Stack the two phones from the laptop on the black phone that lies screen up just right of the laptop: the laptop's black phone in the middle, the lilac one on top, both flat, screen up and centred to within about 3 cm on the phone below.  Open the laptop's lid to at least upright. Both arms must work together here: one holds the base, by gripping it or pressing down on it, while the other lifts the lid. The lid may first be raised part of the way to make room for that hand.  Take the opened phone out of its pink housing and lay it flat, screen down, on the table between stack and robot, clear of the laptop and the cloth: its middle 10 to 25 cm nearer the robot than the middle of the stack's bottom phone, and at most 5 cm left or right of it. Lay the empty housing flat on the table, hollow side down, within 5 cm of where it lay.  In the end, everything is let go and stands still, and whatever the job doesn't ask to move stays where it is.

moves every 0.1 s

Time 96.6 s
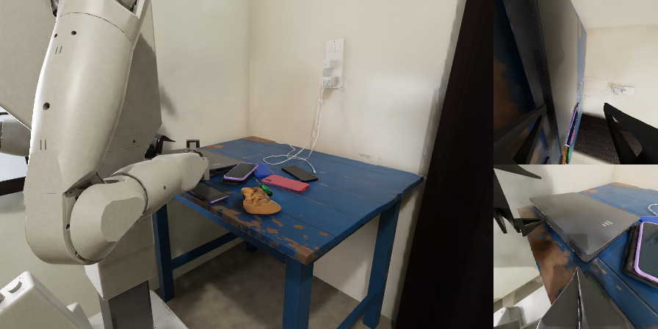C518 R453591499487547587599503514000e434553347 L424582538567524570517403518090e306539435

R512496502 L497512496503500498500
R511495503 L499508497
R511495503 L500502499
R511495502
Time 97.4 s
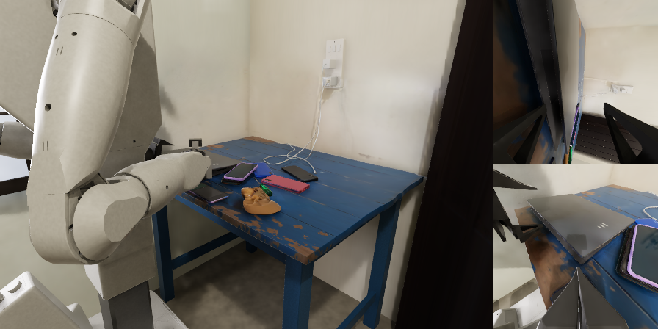C518 R455590500488546588599501513000e434553348 L424585538567523570516403517090e307539435

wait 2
L507500507501500499500
L514500515
L519499519502499498500
L520498521503499497500
L512490513
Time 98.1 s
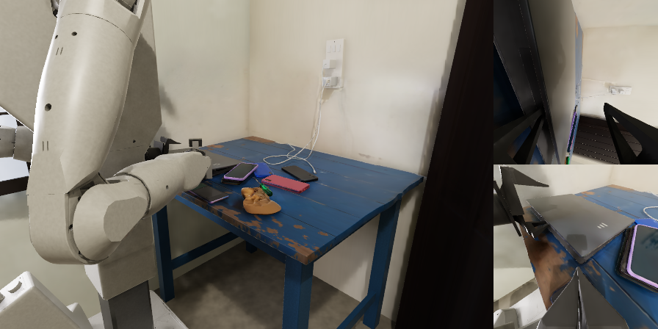C518 R455590500488546588599501513000e434553348 L430585544567520571513402515090e312544438

L505480507
L503470504
L502466504
R500504511 L503463505
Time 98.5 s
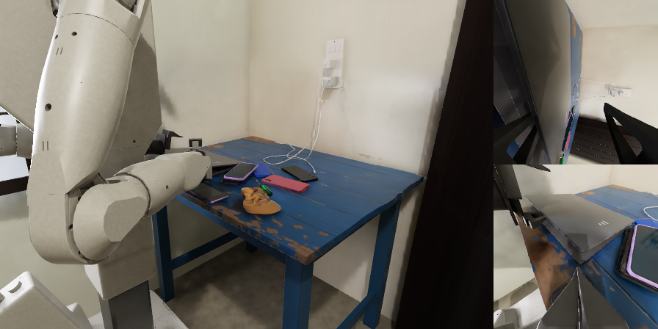C518 R455590501488546588599501513000e435554349 L432577545566523571515403518091e312545439

R500507521 L505464505
R500510532 L503476504
R498510537 L502483504503500498500
R499512526 L501488502503500498500
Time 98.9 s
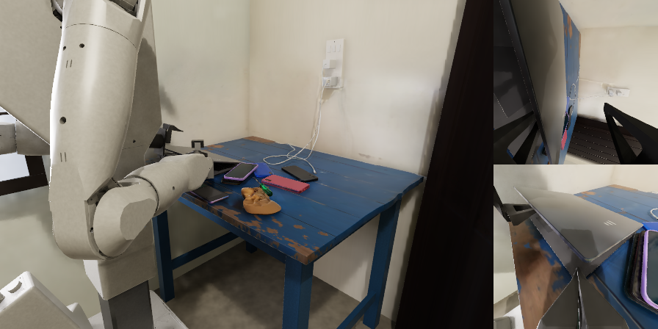C518 R455594512487545588599501513000e435558358 L432573545566524571515403518091e312545439

R500513513 L501488502503500498500
R499514503 L501488503503500498500
R499514499 L501488503503500498500
R499508500 L501490502
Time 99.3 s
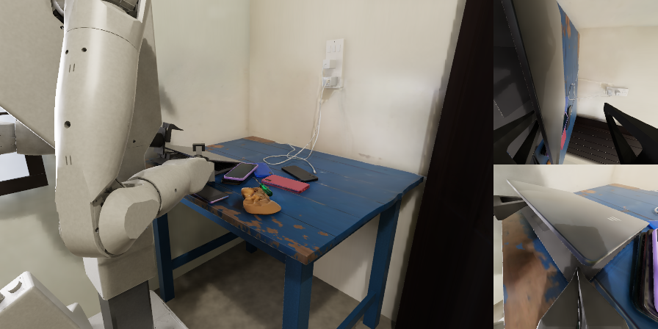C518 R455597514487544589599501514000e435560361 L432571545567522571514403517091e312544439

R498505499 L501494501
R499505499 L501497500
R499505499 L500498501
R499505499 L500498501e497500504
